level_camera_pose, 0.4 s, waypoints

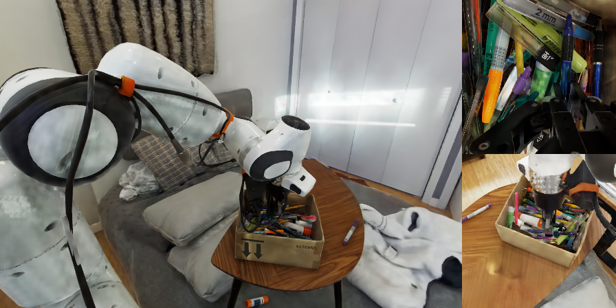R 110 523 602, -10 97 22, -9 -23 97, 10. Camera 586, -1 45 89, 100 3 0
R528631401490597522491477597010

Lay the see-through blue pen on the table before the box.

R530608397499600509488491599000
